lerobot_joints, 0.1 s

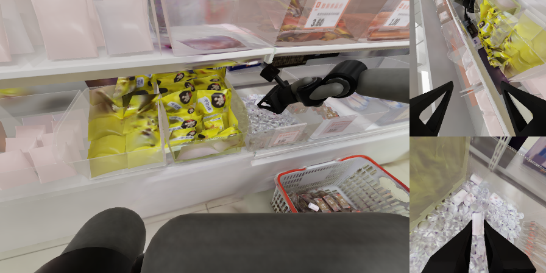R joints -66 67 -66 -114 61 28 -6, 547 -152 492, 60 42 -67, 71 -68 20, 20. L joints 48 38 110 -119 57 -74 -83, 188 353 692, 86 -50 -10, 15 44 -89, 89. Torso joints 91. Base. Camera 65 59 813, 70 0 -72, 0 -100 0
{"right_j1.pos": -65.8, "right_j2.pos": 66.9, "right_j3.pos": -66.2, "right_j4.pos": -113.9, "right_j5.pos": 61.3, "right_j6.pos": 27.6, "right_j7.pos": -5.9, "right_grip.pos": 22, "left_j1.pos": 47.8, "left_j2.pos": 38.3, "left_j3.pos": 109.7, "left_j4.pos": -119.2, "left_j5.pos": 57.2, "left_j6.pos": -74.0, "left_j7.pos": -82.5, "left_grip.pos": 99, "t1.pos": 90.9, "forward.pos": 0.0, "left.pos": 0.0, "turn_left.pos": 0.0}

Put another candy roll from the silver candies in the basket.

{"right_j1.pos": -66.7, "right_j2.pos": 68.0, "right_j3.pos": -67.3, "right_j4.pos": -115.0, "right_j5.pos": 59.2, "right_j6.pos": 27.6, "right_j7.pos": -6.2, "right_grip.pos": 17, "left_j1.pos": 47.8, "left_j2.pos": 38.3, "left_j3.pos": 109.7, "left_j4.pos": -119.2, "left_j5.pos": 57.2, "left_j6.pos": -74.0, "left_j7.pos": -82.5, "left_grip.pos": 99, "t1.pos": 90.9, "forward.pos": 0.0, "left.pos": 0.0, "turn_left.pos": 0.0}
